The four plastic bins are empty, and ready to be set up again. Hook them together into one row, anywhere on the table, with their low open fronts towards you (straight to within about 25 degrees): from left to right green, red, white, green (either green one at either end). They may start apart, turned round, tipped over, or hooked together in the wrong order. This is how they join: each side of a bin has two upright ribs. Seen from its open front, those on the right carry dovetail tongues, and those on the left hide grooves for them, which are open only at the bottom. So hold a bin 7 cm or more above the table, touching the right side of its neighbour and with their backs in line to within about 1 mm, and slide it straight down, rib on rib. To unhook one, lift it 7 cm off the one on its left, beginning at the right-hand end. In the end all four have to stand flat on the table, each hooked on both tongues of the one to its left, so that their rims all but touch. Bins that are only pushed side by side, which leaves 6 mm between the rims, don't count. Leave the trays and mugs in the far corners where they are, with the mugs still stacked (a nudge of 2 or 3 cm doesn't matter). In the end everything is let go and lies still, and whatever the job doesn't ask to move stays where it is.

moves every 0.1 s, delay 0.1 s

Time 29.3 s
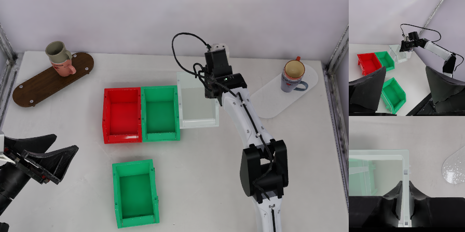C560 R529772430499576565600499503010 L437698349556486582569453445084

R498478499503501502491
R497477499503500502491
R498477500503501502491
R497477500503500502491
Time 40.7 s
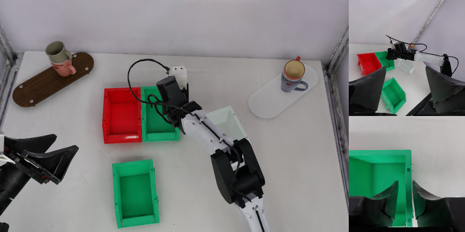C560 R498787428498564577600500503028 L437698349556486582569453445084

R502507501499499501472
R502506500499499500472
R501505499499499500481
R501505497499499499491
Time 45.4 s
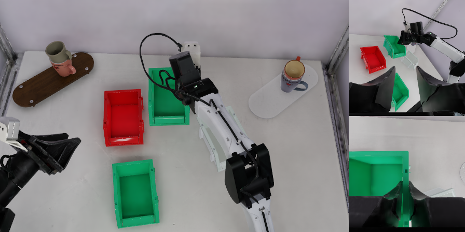C560 R510762430500566575600500500010 L438708358555502584574451453043

R540472483498497500491 L498527526489495511500
R542477483497497500491 L498528528489495512500
R544484481497496499491 L498528528489495512500
R544488480496496499491 L498526528489495512500
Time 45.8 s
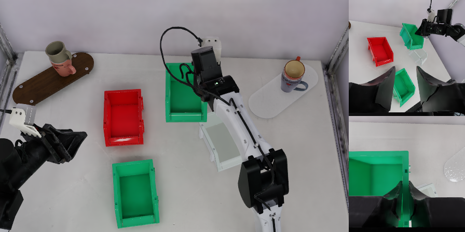C560 R522756427501566576600501498010 L439717366551517584579452461043

R543491479497496500491 L498525527490495512500
R541490480498495500491 L498525527490495512500
R540491479499495501491 L498526527489495511500
R539490481500495501491 L498523527490495511500
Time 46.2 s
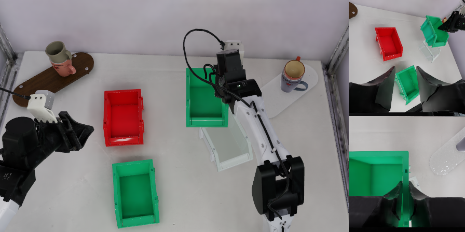C560 R537756421503569572600500497010 L440729376545536582586457472043

R538491482501495501491 L498523528490495511500
R537492482501495501491 L498525527490495511500
R537494481502495502491 L498526527489495512500
R536495481502495502491 L498525527489496512500
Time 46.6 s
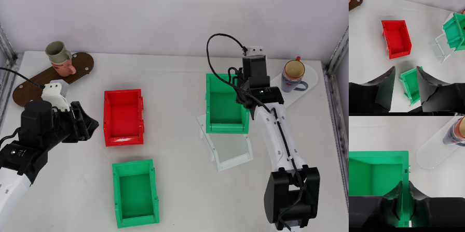C560 R551756415504570571600500495010 L441739384537550578591462481043

R536496481502495502491 L498524528489496511500
R534496481503494501491 L497525527489496511500
R533498480503494501491 L498526526488496511500
R533499478502494501491 L498526526488496512500
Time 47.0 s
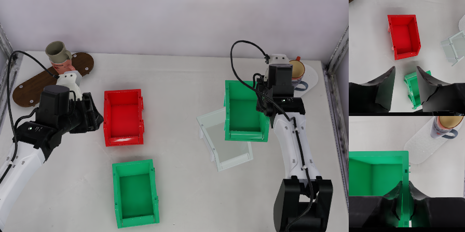C560 R565757409505570571600500493010 L441748394529564572595470489043

R532500478503494501491 L498526526488496512500
R532501478503494502491 L498528525487496512500
R530503477503494502491 L497528523487496512500
R528505476504494502491 L497528523486496512500
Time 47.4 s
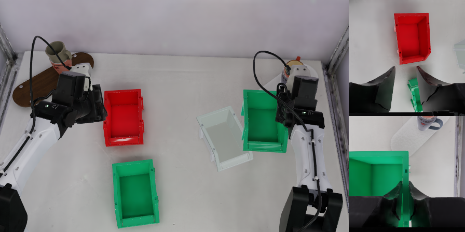C560 R578759401506570571600501491010 L442758403519575564598479496043

R526508476504493501491 L496528521486496512500
R524510476505493501491 L496527520486496512500
R522514478505493501491 L496525516487496511500
R520518479506493501491 L496524513487497510500
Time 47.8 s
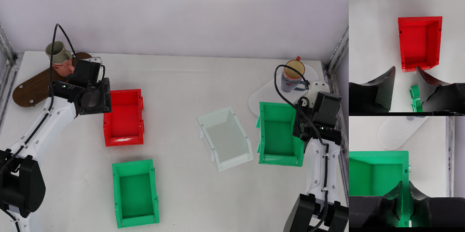C560 R589764392506570571599502490010 L443767413509583555599488501043

R517520481506493501491 L495521510488497510500
R513524483506493500491 L495516507489497508500
R511524486507493500491 L495513502491497507500
R508523488507493500491 L495509499492497506500
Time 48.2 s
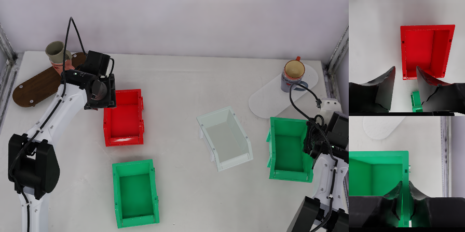C560 R597773384507569572599502489010 L443774419502588547600495504043

R503512495507493500491 L496504495494498505500
R501509499507494500491 L496501495496498504500
R498507502507493500491 L496500493497498503500
R497512500505494500491 L497499494497499502500
